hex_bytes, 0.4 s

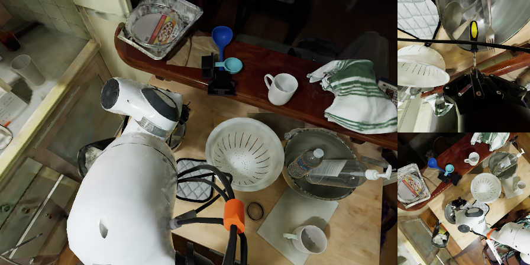R -43 702 422, 44 82 37, -52 -11 85, 7. Camera 897, 0 90 43, 100 0 0

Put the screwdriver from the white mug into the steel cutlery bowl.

82F7F5835800800800FFF
